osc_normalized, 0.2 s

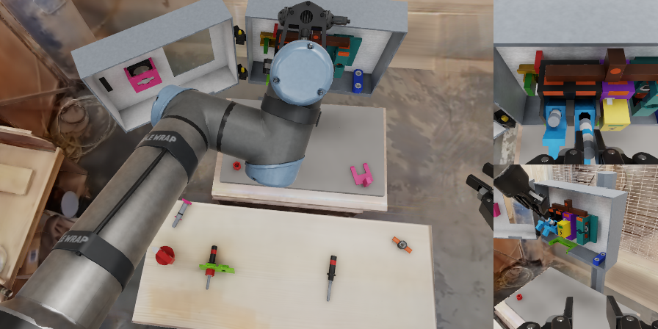R 448 -280 1215, 74 53 -41, 58 -82 0, 34. L 683 18 1170, 60 -7 -80, -10 -100 1, 13. Camera 247 80 1769, 35 5 -94, 5 -100 -3

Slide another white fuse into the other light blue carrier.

[0.000, 0.000, 0.000, 0.000, 0.000, 0.000, 0.22, 0.003, -0.003, 0.002, 0.000, 0.000, 0.000, 1.00]
